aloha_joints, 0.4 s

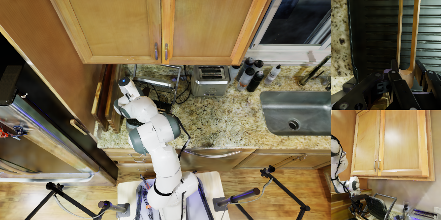R joints 17 23 -1 -112 -13 137 -44, 608 148 140, 7 -13 -99, -93 36 -12, 25. Camera -130 57 1438, 46 -6 -88, -13 -99 0
[0.296, 0.402, -0.017, -1.956, -0.226, 2.390, -0.770, 0.29]

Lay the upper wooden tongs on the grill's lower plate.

[0.300, 0.453, -0.026, -1.958, -0.236, 2.460, -0.756, 0.00]
